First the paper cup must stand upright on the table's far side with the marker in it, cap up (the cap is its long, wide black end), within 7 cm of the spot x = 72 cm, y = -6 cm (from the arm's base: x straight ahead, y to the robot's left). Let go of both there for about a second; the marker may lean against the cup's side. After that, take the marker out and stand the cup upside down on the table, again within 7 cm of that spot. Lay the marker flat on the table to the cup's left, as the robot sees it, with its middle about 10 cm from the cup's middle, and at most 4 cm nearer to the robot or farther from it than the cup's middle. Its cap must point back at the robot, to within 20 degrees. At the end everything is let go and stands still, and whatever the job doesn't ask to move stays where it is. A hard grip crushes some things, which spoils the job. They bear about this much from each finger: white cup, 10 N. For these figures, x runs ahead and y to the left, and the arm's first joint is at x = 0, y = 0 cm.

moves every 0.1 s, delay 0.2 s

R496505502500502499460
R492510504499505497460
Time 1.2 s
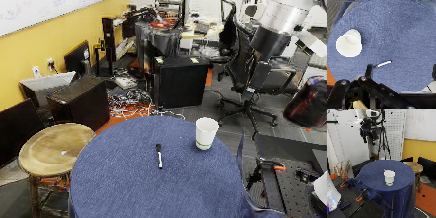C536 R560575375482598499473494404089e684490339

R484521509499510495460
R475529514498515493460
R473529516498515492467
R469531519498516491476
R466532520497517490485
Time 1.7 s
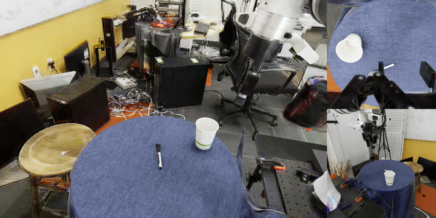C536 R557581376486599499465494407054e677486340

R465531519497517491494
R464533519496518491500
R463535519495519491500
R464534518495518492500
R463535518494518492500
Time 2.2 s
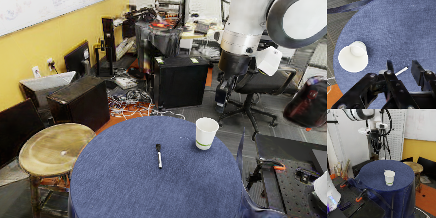C536 R549593382497600497447496415035e654480346

R462536518494519492500
R464534518494518493500
R463535519494518493500
R463536519493519493500
R465533518493518493500
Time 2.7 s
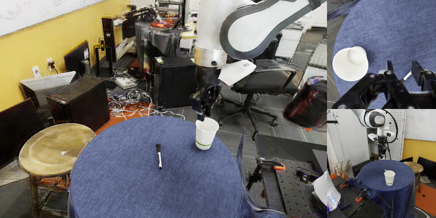C536 R539606387505599490430497429035e631480353

R465534519492518493500
R466535519492519492500
R468532517491518492500
R468533517491518493500
R467534517490518493500
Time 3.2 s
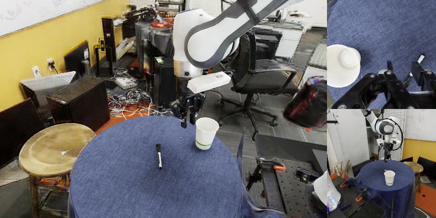C536 R528619393509598481416497445035e611487361

R468532517490517494500
R467533517490518494500
R467532517490518494500
R471528514491516495500
R473524512491514496500
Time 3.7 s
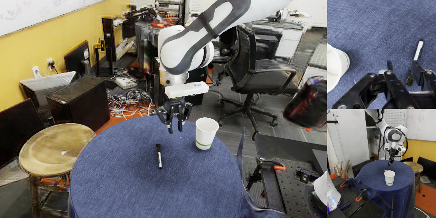C536 R519632398510595469407498464035e596498369

R475520510492512497500
R478516508492511497500
R481511506493509498500
R483508504494508498500
R485506502495507499500
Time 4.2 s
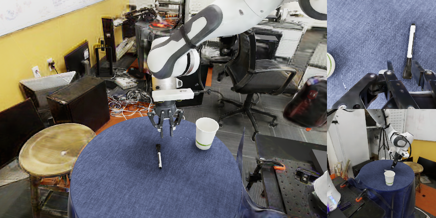C536 R511641403508592461402499479035e587509375

R487504501495506499500
R488504500495506499500
R489503500495505499500
R490503501495505499500
R490503501495505499500
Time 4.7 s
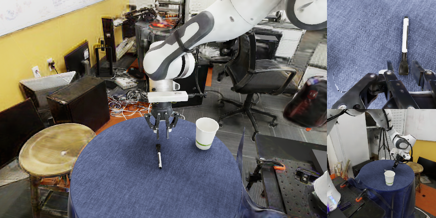C536 R508645404506590458401500484035e584514377

R492501500495504499500
R493499499496503499500
R494497498496503499500
R495496497497503499500
R495495497497502499500
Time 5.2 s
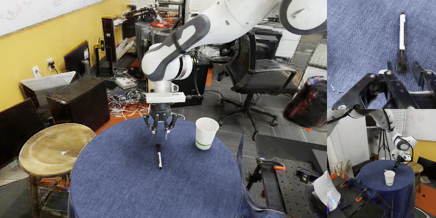C536 R507647405506590456401500487035e583517379

R496495497497502499500
R496496498497502500500
R498498499
hold
hold
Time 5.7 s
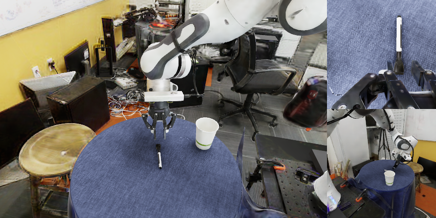C536 R505646405505589454401500489035e583517380

hold
hold
hold
hold
hold
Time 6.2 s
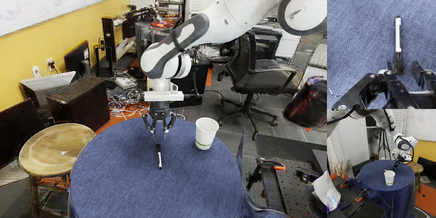C536 R505646405505588453401500489035e583518380

hold
R500503498
R499505496501499500500
R498512490501498500500
R497517486501497500500
R497519487501497500500
R497520491502497500500
R496519496503498501500
R495517499503498502500
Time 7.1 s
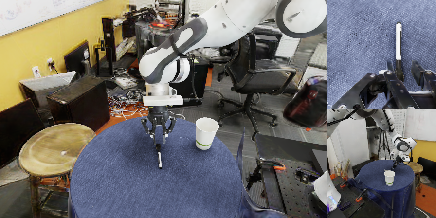C536 R505649400507587451401501487035e582519380

R496515501503498502500
R496514502503498502500
R496513503503498502500
R496512503502498502500
R496511503502498502500
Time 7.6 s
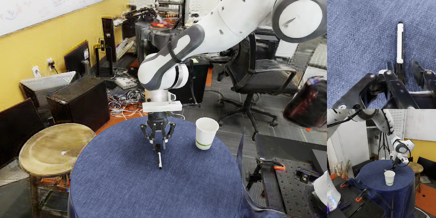C536 R505654398508587452401502487035e580522380

R496510503502498502500
R496509503503498502500
R496508503503498502500
R497506503503498503500
R497505503503498502500
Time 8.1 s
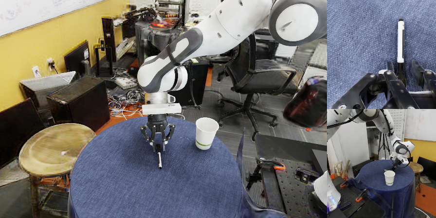C536 R505656398508587451401502487035e579523380

R497505503502498502500
R497505503502498502500
R498505503502498502500
R499504502
R500502501
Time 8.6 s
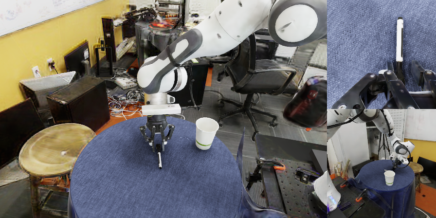C536 R504656399508588452401501486035e579524380

hold
R502499501
R502499501
R502499501
R502499501
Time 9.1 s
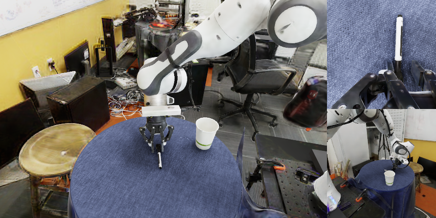C536 R504657399507588453401500485035e579524380

R502499501
hold
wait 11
R501499499500500500466
R501499499500500500466
R501499499500500500468
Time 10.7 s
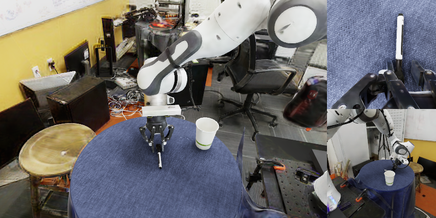C536 R504657399507588454401500485034e579524380

R501499499500500500478
R501499500500500500487
R501499500500500500490
R500499500500500500490
R500499500500500500490
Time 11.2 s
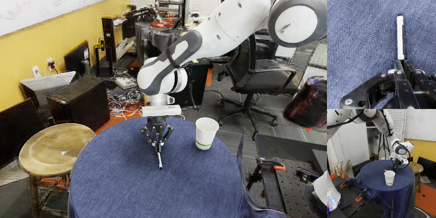C536 R504657399507588454401500485011e579523379

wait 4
R500491500
R500481500
R508469503504504500490
R517459506509507501490
R529455509514511500490
R537454510519515500490
R544455509521517499490
R547456509522517499490
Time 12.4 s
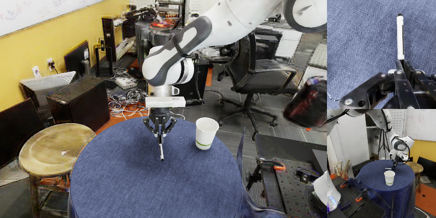C536 R507647403503592461400499491011e584513375

R548457508523517498490
R547457509523517498490
R545457509523517497490
R543456509522517497490
R541456510522517497490
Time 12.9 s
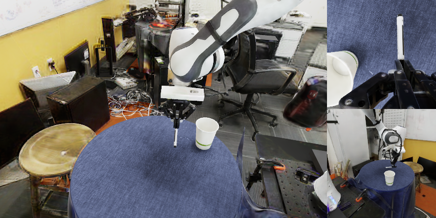C536 R523631409500599488401501510011e600494363

R538456511522517497490
R536459511521517497490
R534462512521517497490
R533468511521517495490
R530473512520517494490
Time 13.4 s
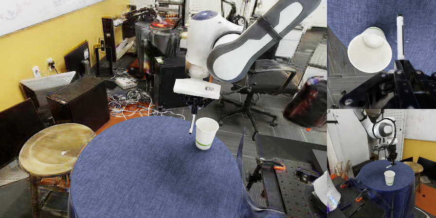C536 R540616414508598518405502532011e618484357

R520480510515513495490
R516485511515512495490
R514488512514512495490
R511489512513510495490
R508489511512509495490
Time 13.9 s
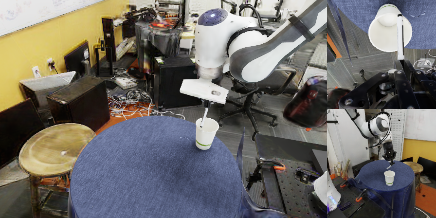C536 R550612415518593532411502545011e626481356

R506489510512508496490
R504489510511507496490
R501490510510505497490
R500490510509505497490
R501491510510506496490
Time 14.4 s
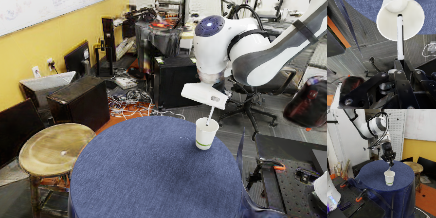C536 R555611417527588539416502554011e626481356

R499491510509505497490
R496492510508504497490
R494492510508503498490
R493493510507502498490
R492493510506502498490
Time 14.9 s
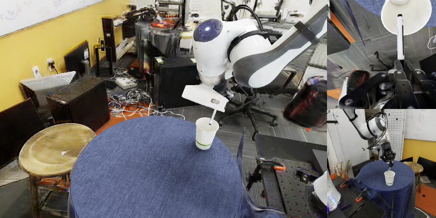C536 R558610417532585541419502558011e626481355

R491493510506501499490
R490493510506501499490
R490493510506501499490
R490494509505501499490
R492496508503501499490
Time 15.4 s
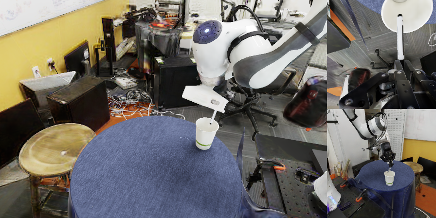C536 R559610417533584543419501559011e626481355

R495498506
R498500504
R501500502
hold
R502500500
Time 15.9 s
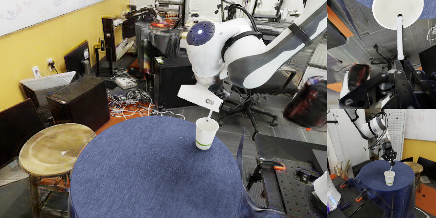C536 R556609420534582546420500559011e623482355

hold
R501499498
R501499498
R501499498
R501499498
R501499498
R501499498
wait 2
R501500498
R502500498
R502501498
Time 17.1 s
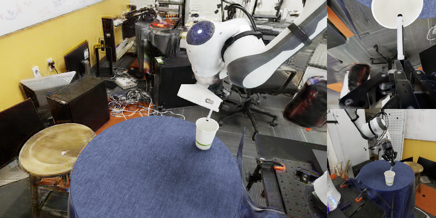C536 R556608420534582546420500560011e623482355

R502501499
hold
hold
hold
hold
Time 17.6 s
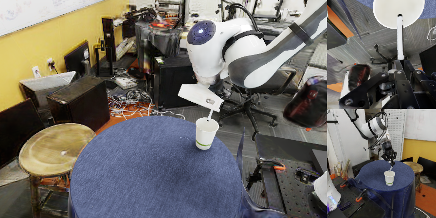C536 R557608419534582546420500560011e623482355

hold
R499504500
R499509499
R497520497
R495531496
R492542495
R491550496
R491552496
R490550497
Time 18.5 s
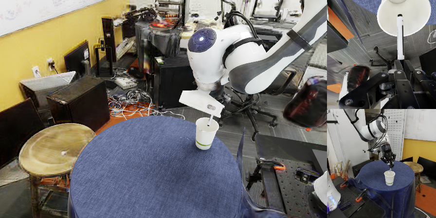C536 R557616417534583545419501558011e619483355

R491537499
R491532501502502501490
R490528502502502502490
R489521504502502502490
R489520504502502502490
